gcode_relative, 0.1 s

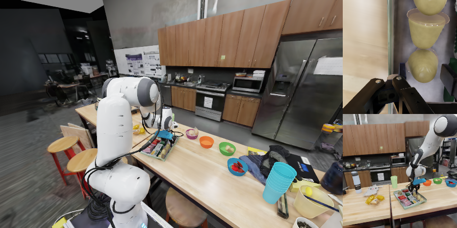R 503 121 29, -2 0 -100, -11 99 0, 49. Camera -127 -335 701, 75 49 -44, 52 -85 -5

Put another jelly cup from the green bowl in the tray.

G4 P0
